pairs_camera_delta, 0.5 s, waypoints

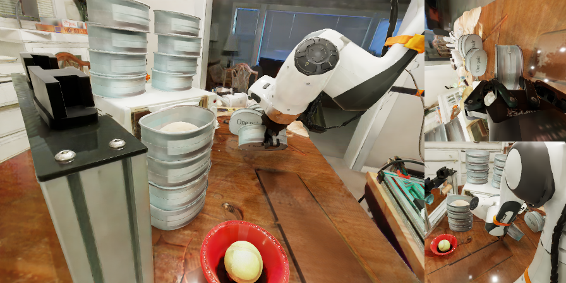R 167 -21 655, 0 35 94, -1 94 -35, 56. Camera 363, 10 -89 -44

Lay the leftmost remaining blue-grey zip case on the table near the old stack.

position x=-42 y=+41 z=-36 rotation rx=+20.9 ry=-2.1 rz=+4.7 grip=-40
